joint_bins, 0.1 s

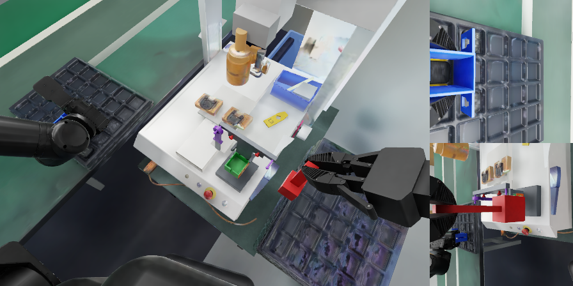R joints 61 -106 -110 -128 65 -73 -11, 324 -135 355, 27 63 -73, -92 39 -1, 10. L joints 43 123 7 -124 158 -53 65, 415 534 85, 22 68 -70, 95 -32 -1, 50. Camera 160 -9 711, 42 12 -90, 26 -96 0

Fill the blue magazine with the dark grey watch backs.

128 128 128 128 128 128 128 0 130 128 129 129 128 127 128 102
